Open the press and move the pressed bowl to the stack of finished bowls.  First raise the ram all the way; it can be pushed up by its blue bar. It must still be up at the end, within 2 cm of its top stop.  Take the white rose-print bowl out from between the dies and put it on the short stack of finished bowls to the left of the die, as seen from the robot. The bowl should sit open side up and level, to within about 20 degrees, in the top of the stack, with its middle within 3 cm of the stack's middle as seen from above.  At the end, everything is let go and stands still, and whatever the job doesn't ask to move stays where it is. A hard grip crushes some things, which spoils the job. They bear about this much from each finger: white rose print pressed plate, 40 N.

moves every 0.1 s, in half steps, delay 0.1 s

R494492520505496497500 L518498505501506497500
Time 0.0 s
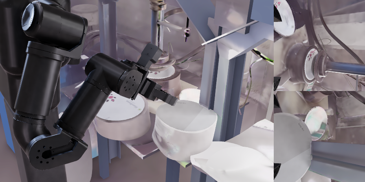C530 R528657509560561552565501424094e441643426 L446655588589528537539498408095e323605528

R490484540510492494500 L535494511501514494500
R481484555513488491500 L551490517504518491500e494550594
R478482562514486489500e520478454 L559490522504520491500e499554610
R479490549510488494500e526482462 L546492513503518493500
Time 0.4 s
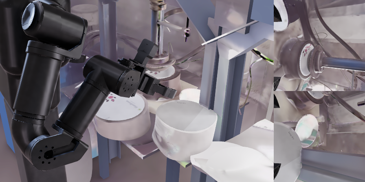C530 R527653517560552561570503428094e441642423 L454654590593523528530496405095e323611538

R481492548508488495500 L544490517503514493500
R481482560513486491500 L550492518502518492500
R477478567517486489500 L556488521504520491500e531550570
R485490540508492495500 L534494516503510493500
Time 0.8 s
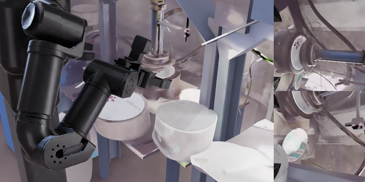C530 R523648529558542570576504435094e446639418 L464652593597518515516496401095e327621551

R484492541508490495495 L535494513503512493495
R484478557514488489495e528500499 L548494512502518492495
R477480567515484490500 L556488521504518491495
R485490540508490495500 L535494513501510494500
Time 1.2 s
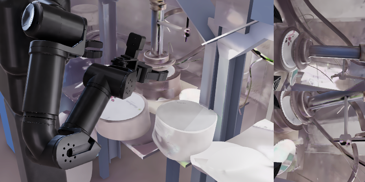C530 R520644539554531578581504442091e449640418 L473650595599512505505497400092e333628561

R487488539509492492500 L537494514501512494500
R483478556514488489500 L549494514502518492500
R477480567515484490500 L559490522504518491500
R488490541508492495500 L536494512501512494500
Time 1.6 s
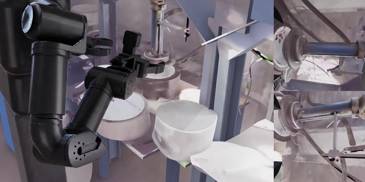C530 R517640550550520585586503449090e453641421 L482649598600507494494497400090e341634569

R489488543508492495500 L538492511501510494500
R487478558512490490500 L552494507501512494500
R485478569514488489500 L564488511502514492500
R489490543508492495500 L540492507501510494500
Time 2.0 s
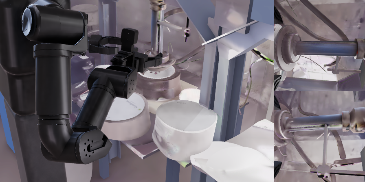C530 R514636560545510589589502455090e457644427 L491648600599503485485498401090e351638576

R498494542507494496495 L541494505502504496494
R503488560508492495495 L553498497501506497494
R502486570508492495500 L561496494501508497495
R513490568507496496495 L561496494501504497495
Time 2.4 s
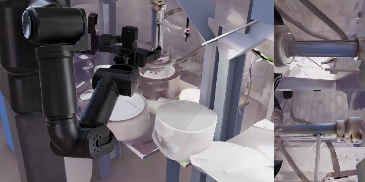C530 R514634571540503592592501460086e461647436 L501647600598501480480499402086e361642580

R518496569 L563498491
R520498561501498497500 L556498488
R520498561e543498553 L555498489
R525500565e547494555 L557498489
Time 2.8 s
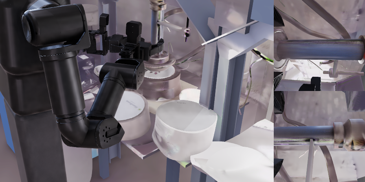C530 R518633584538500592592500462083e466649448 L513647598598500479479500402082e371645582

R518498550 L542498492
R516500544500500500488 L538498492500500500487
R519502548501500502488 L544502491501500502487
R519498548500500500481e543486537 L546498490500500500482
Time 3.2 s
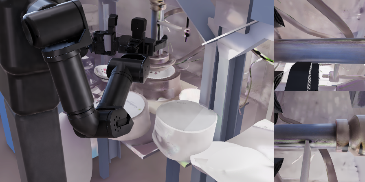C530 R522633595538500592592500462078e472648457 L522647596598500479479500402077e379647582

R518500543500500500487e550482530 L541498493500500500488
R512498526499498498460 L524500497500500500460
R502500511500498500460 L509498499500500500460
R499500503500500500460 L503498501500500500460
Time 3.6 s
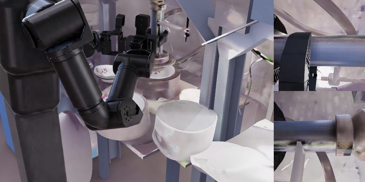C530 R525633601538500592592500462050e479645463 L528647594597500478478499403050e386647582

R495498503500500500460e523490495 L501496509500498500460
R495492503500498500460e531488492 L501490509502498499460
R495486503500498500460 L501486509502496499460
R495476503 L501474509
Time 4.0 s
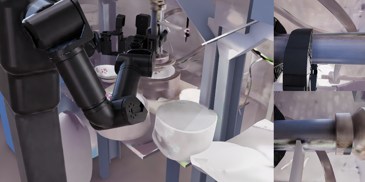C530 R525633601539501592592500461045e482644462 L528647593597500477477499403046e386647582

R495466503 L501464509e496494517
R494454502e526486500 L501454509e497492518
R494444502506498498490e531484499 L501444509
R494442502505498497490 L501440509501500494490
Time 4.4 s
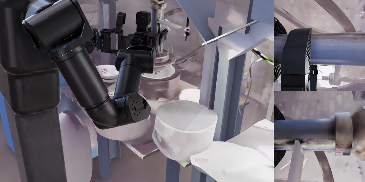C530 R525631601539504592592500461045e485642462 L528645593598503478478499402046e385646584

R494440502508498497490 L501440509500500493490
R495440503508498497490 L501438509500500493490
R495438503508498497490 L501436509502498492490
R494444502508498497490e524486504 L501442509502498492490
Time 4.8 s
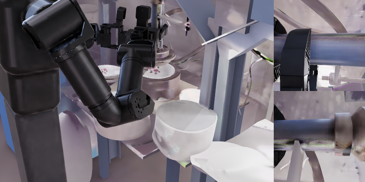C530 R525626601539504592592500461045e488641463 L528640593597504478478498403046e385646586

R494450502508498497490e523486502 L501450509502498492490
R495462503508498497527 L501460509502500492526
R495468503506498498527 L501468509502500492526
R486476483504500500524 L481476515504500495523
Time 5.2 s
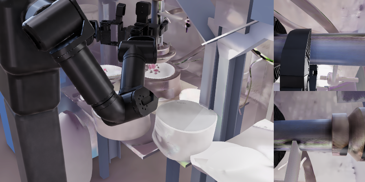C530 R525621602538501592592500462053e490639462 L528635594598501478478499402054e384645586

R481498460500500500511 L457500511506502501510
R475502442e496502438 L439502515508502502500
R474502433 L431502515511504502500
R483500459 L457502511508502502500
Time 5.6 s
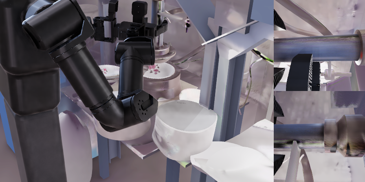C530 R521619593538500593593500462070e490640454 L519633596597502476476504403070e377643589

R483502459 L463506509517504504500
R481504441 L453508509525508505500
R485508455 L463506512519506504500
R485508455 L469508508520508506500
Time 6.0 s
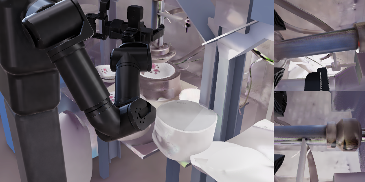C530 R518620583538500593593500462070e488639443 L510634598596508473472515405070e368639593

R485508439 L464510507526510507500
R487512449 L470506509521506503500
R488510451 L468510506522508505500
R485510439 L459514507529512508500
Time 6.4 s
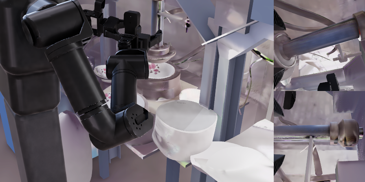C530 R515621573538500593593500462070e486637433 L504636600594516469466529410070e363634597

R490510459 L475504509519506504500
R496506486 L477510505520506506500
L469518503530510507500
L468522506533512507500
